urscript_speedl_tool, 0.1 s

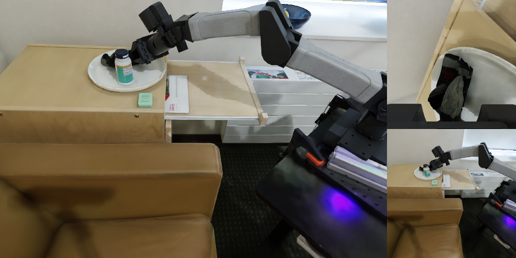R -179 421 739, -51 60 62, 41 80 -44, 22. Camera 598, 5 72 69, 100 -7 0

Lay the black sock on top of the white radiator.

speedl(in_tool([0.052, -0.029, -0.065, -0.08, 0.03, -0.06]), a=5)
rq_move(202)
